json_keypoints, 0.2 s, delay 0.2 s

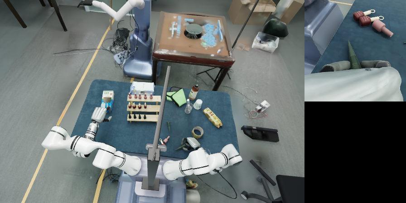R 238 -238 21, -19 71 -68, 96 28 1, 19, tips -2 102 118, -12 123 141, -19 82 91, -37 86 78, -52 84 64. L 323 333 304, 46 -39 -79, 89 23 40, 27, tips -30 93 118, -27 117 153, -7 83 92, 3 93 75, 22 92 73. Camera -185 -1 1327, 54 4 -84, 10 -99 2
{"right": {"points": [261.1, -323.0, 102.3, 219.0, -243.8, 20.3, 256.4, -233.0, 20.8], "thumb": [-2.2, 101.7, 118.0], "index": [-12.0, 123.2, 140.9], "middle": [-18.7, 81.8, 90.6], "ring": [-37.4, 86.1, 78.0], "little": [-51.5, 83.7, 64.0]}, "left": {"points": [268.1, 380.3, 399.0, 344.5, 338.5, 313.1, 302.4, 327.6, 294.1], "thumb": [-30.5, 92.8, 117.9], "index": [-27.0, 116.7, 153.5], "middle": [-7.3, 82.5, 92.4], "ring": [2.7, 92.8, 75.0], "little": [21.6, 92.4, 72.7]}}

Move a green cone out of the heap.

{"right": {"points": [262.2, -319.2, 92.0, 228.8, -236.9, 10.7, 248.0, -231.1, 11.1], "thumb": [-2.2, 101.7, 118.1]}, "left": {"points": [268.2, 380.3, 399.1, 346.3, 338.8, 314.1, 300.7, 327.1, 293.4], "thumb": [-30.4, 93.1, 117.3], "index": [-26.7, 115.9, 153.1]}}
